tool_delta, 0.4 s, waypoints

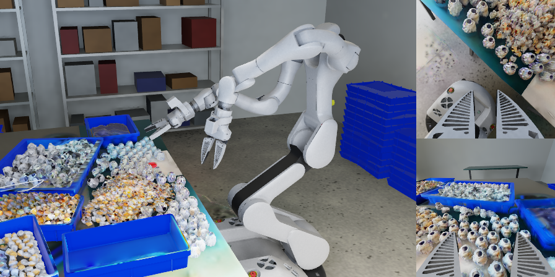R -282 698 1982, -84 46 -28, -30 3 95, 119. L 6 716 1669, -24 97 -5, -85 -18 49, 47. Base. Camera 816, 0 34 94, 100 0 0

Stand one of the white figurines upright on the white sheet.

R500500500500500500499 L500500500500500500501 B520499497
